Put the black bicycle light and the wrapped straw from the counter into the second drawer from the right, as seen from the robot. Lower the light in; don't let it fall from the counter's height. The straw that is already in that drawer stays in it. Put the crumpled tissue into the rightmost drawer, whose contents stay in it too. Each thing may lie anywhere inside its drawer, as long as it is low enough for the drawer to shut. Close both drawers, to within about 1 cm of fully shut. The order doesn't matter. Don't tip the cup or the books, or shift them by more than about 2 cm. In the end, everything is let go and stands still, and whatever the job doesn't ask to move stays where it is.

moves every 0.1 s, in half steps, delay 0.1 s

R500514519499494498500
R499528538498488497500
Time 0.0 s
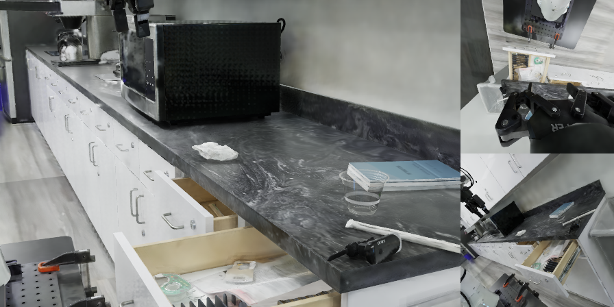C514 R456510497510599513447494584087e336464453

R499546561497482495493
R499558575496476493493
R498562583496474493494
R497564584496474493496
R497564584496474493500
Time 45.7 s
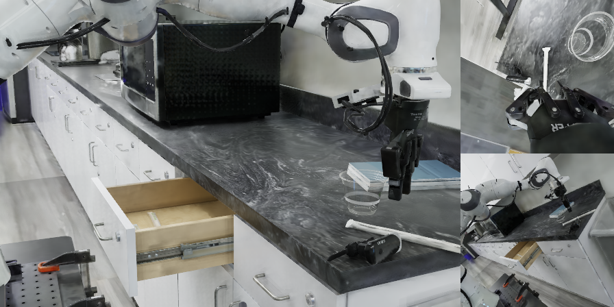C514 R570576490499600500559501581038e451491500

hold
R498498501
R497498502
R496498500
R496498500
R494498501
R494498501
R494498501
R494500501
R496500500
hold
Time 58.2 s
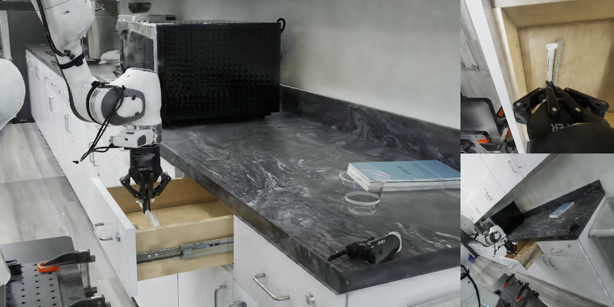C514 R442622593499600498595502532004e392471535

R512526509506498499495
R511520507506498499495
R511514507506498499495
R511512507505498497495
R511510507505498497495
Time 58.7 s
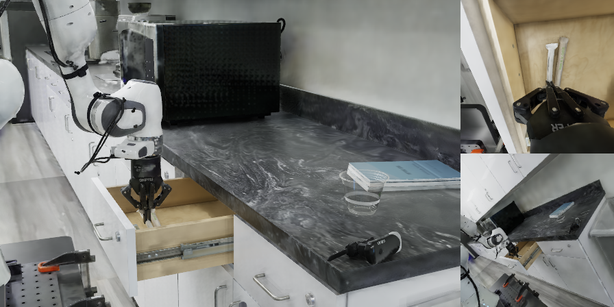C514 R442628593498600498595502532004e393476538

R511510507505498497495
R509508507505498497495
R510502505506498499495
R510496505506498499495
R510490505506498499495
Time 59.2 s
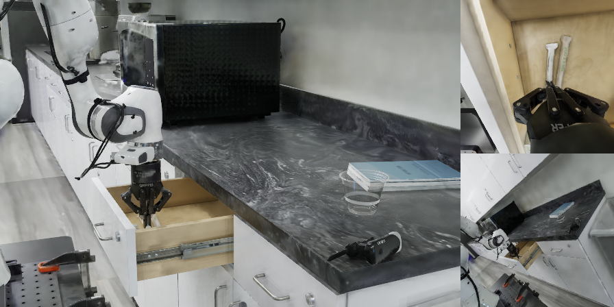C514 R442632593498600497595502532004e394478540

R510488505507498496495
R510488505505498497495
R508488505505498497495
R505488501
R504490500
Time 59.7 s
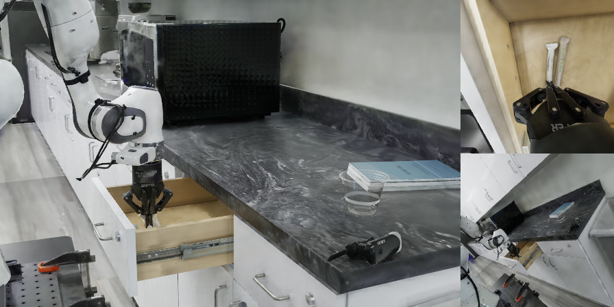C514 R444632594500600499595501533004e394478540

R501490497
R500492496
R497492495
R495492496
R495494496
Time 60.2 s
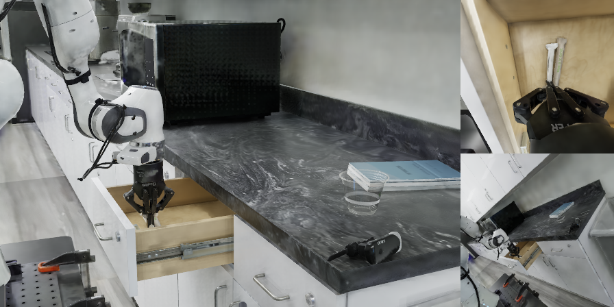C514 R444631595500600500594500533004e395478540

R495494496
R496498498
hold
hold
hold
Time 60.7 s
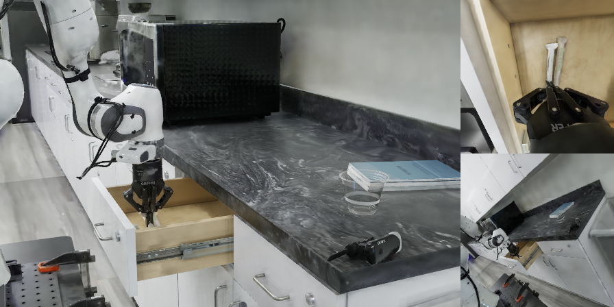C514 R444630594500600500594500533004e394477539

hold
R500502500500498500524
R500502500500498500524
R501502502500500500523
R503502501500500500514
R503502501500500500505
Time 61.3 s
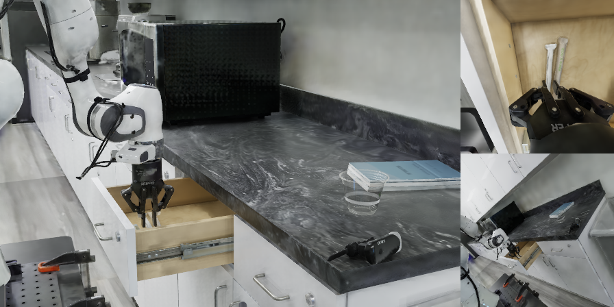C514 R443630594499600500594500533026e394477539

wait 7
R501476502
R499452503
R499406503500496500500
R498366497500492500500
R491334489498478501500
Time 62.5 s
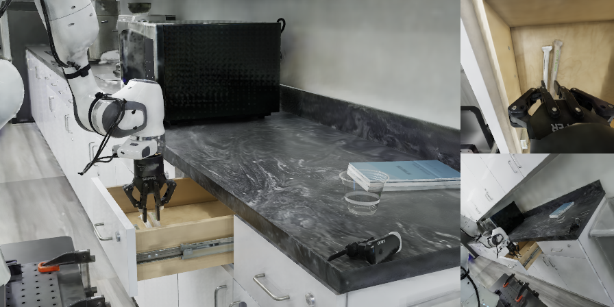C514 R445625596500600502594499535028e394474536

R484320481497468502500
R482318474495460503508
R483322468495456503508
R499340452497452502511
R513358436497450502500
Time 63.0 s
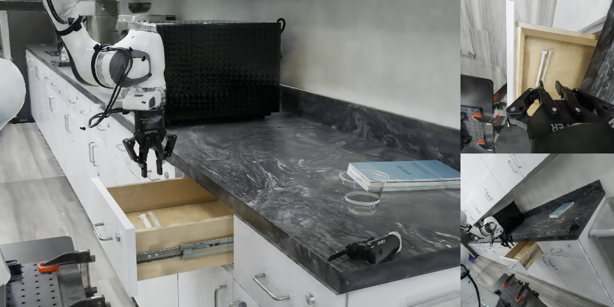C514 R446595597500600502584499554037e391459520

R529396420496452500508
R539426409496456500500
R545452408496460500500
R548472406496464500500
R551484406496466500500
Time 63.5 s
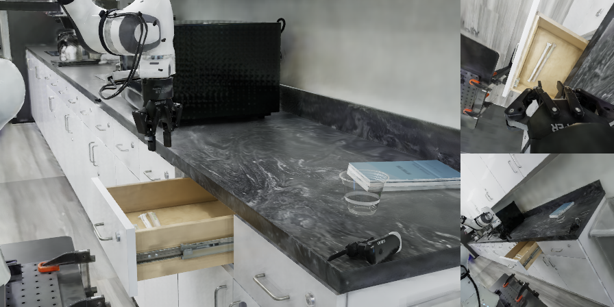C514 R454578586500600502566498575044e394451503

R554490407496468500500
R537492426496476500500
R540494427496476500507
R543494428496474500507
R550494421495472499506
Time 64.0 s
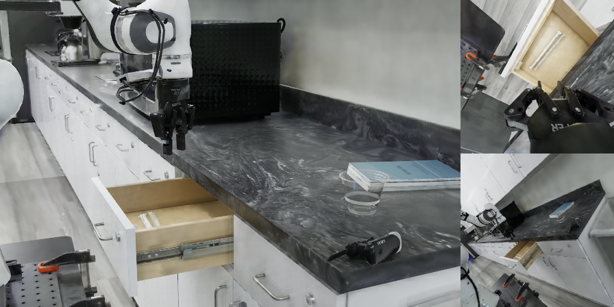C514 R465578572499600502550499587052e396450496

R540494431496478498500
R544492429497478499500
R545492427497476499500
R553492421497472499500
R541494433497478499500
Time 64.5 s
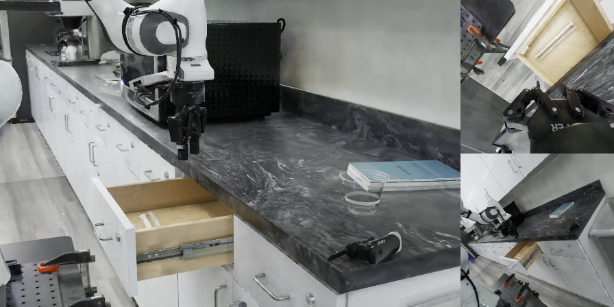C514 R473578561499600501538499593052e398449494

R543494432497478499507
R547494430497476499507
R553494421497472499506
R542494435497478499500
R546494433497478499500
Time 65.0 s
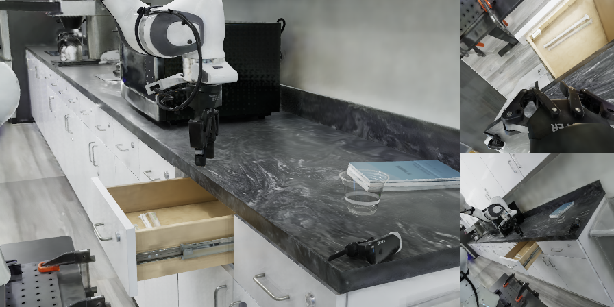C514 R483578549499600501523499597059e400449491

R549494433497476499500
R555494429497472499500
R548496441497478499500
R553496440497480499507
R557498440498478501507
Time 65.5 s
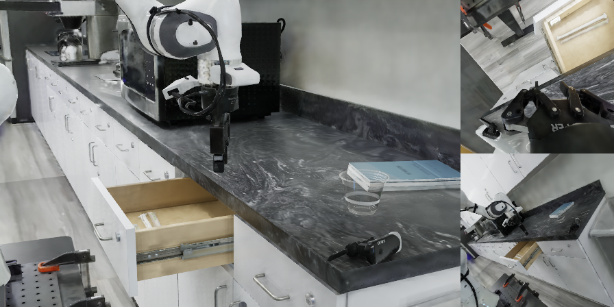C514 R491577537500600501508499600059e402449489

R566498435498474501506
R556500445496480500500
R558502442494480501500
R560502441494478501500
R568502434495474503500
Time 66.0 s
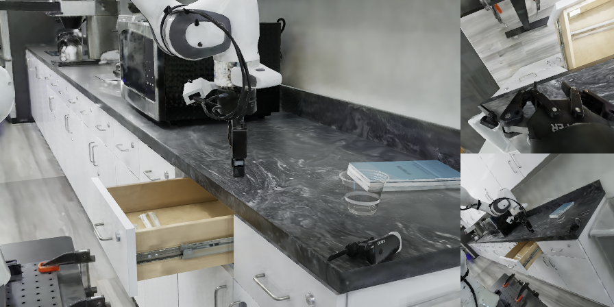C514 R500577526501600502493498600065e404450489

R558502444495480503500
R560502441495480503506
R562502440495478503507
R569502433495474503505
R558502444495480503500
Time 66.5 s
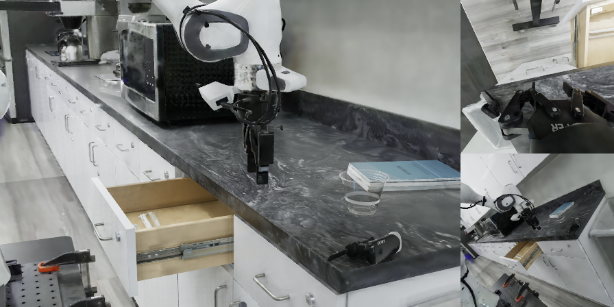C514 R511577513500600502477498597072e409452492

R559502443495480503500
R562502444497478502500
R568502438497474502500
R558504449497480502500
R560504448495478503507
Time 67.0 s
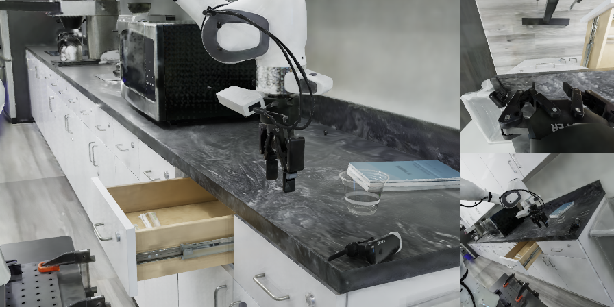C514 R520577502501600501464499593072e414454493

R561504447495476503507
R569504440495474503506
R559504451498480504500
R561504447498478504500
R565504445498476504500
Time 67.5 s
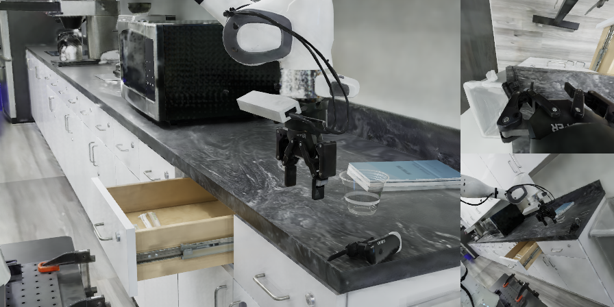C514 R529577490501600501451500587079e421458494

R571504439497474502500
R560504452497480502500
R558506453498480504507
R553506461498480504507
R553506464498480504506
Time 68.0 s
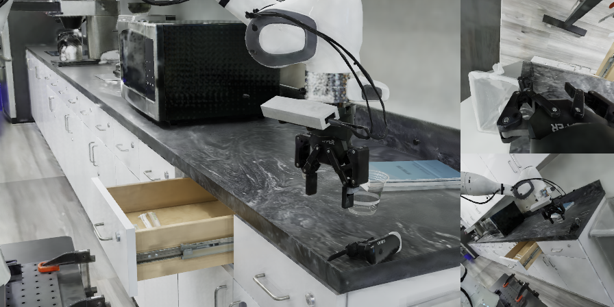C514 R538577479501600501439500580083e429462493

R549506466498484504500
R543506474498486504500
R535504484498490504500
R529504490498492504500
R524504493499492503500
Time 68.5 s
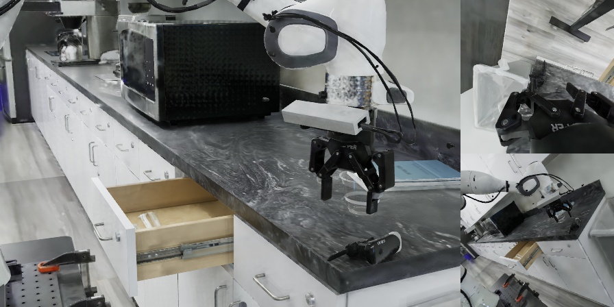C514 R544577472501600500432500574085e434466491

R524504493499494503500
R523504491499494503500
R523504491499494503500
R521504492499494503500
R517504497
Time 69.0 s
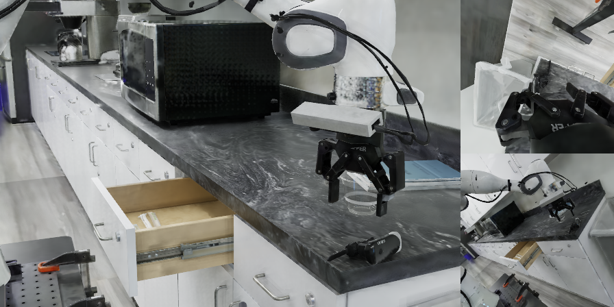C514 R547577470501600500429500571085e436468490

R514504501
R510504505
R510502508
R507502508
R507502508
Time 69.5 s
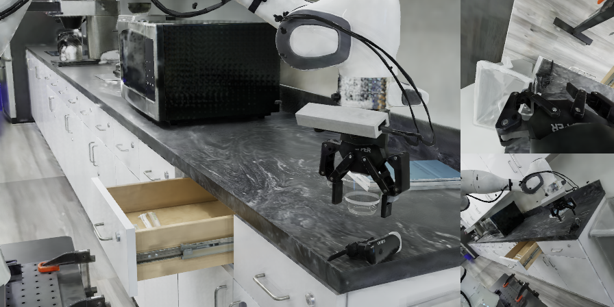C514 R548577469501600500428500570085e438469490

R506504506
R505504504
R503502501
hold
hold
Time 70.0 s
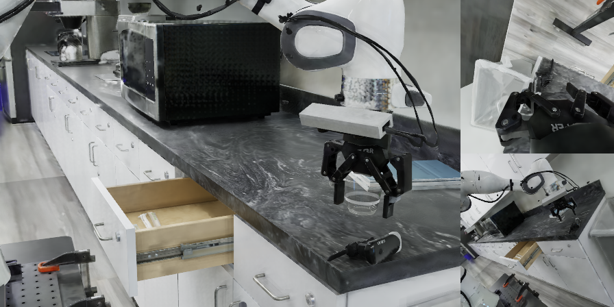C514 R549578470500600500428500569085e439470490

hold
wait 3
R502522496500504500500
R506546494
R506546494
R509556495
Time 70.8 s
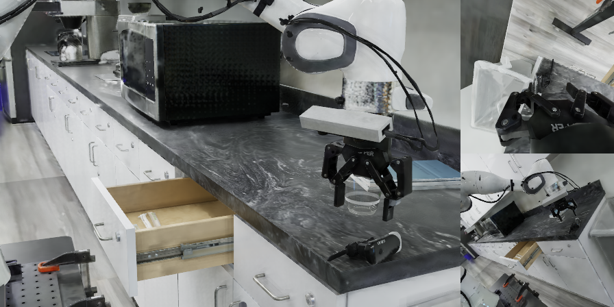C514 R549580469499600500429499570085e440471490

R513556499
R514552501
R514548501
R513534502
R513528502
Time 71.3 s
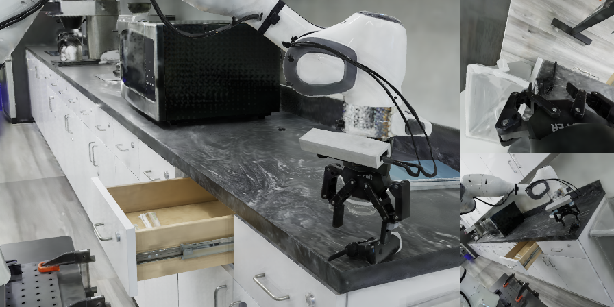C514 R549589469497600500430498571085e443475491

R513522502
R513520502
R512520500
R512522500
R512524500
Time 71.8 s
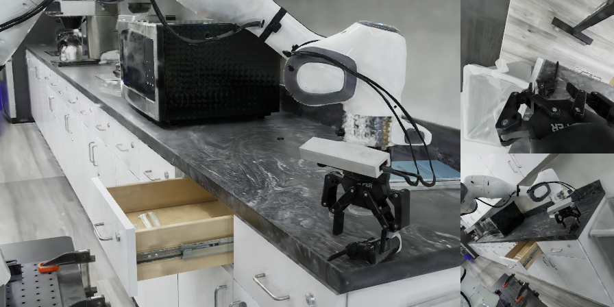C514 R549592469497600500430498572085e444476491

R512526500
R510522501500496496500
R510516501500496496500
R510510501500496496460
R513506502500496496460
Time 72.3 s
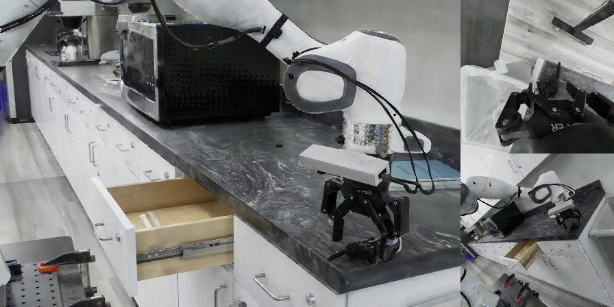C514 R549595469497600500431498572083e445477491

R513506502499496494460
R510506501500496496460
R504506500501498497460
R500506500500498500460
R500506500500500500460
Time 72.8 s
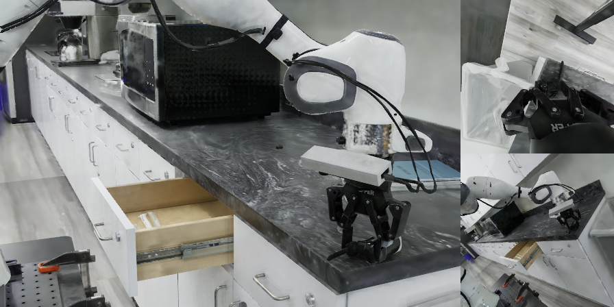C514 R550595469499600500430500571059e445478491

R500506500500500500460
R500506500
R500506500
R500506500
R500506500
R500506500
R500506500
R500506500
R500506500
R500506500
R500506500
R500506500
R500506500
R500480500
R500454500
R496428505
R490406506
R466408530
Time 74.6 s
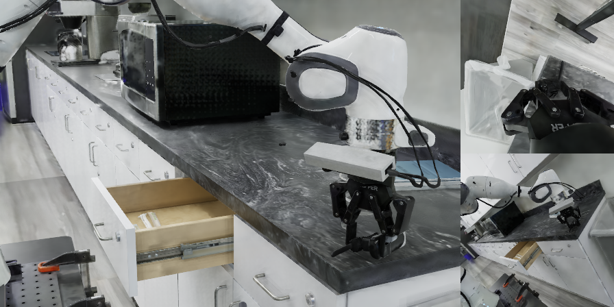C514 R552592469501600500429500571059e444477491

R446416549
R438438552496502505490
R424460564494504506490
R416474567494504506490
R414480570496504505490
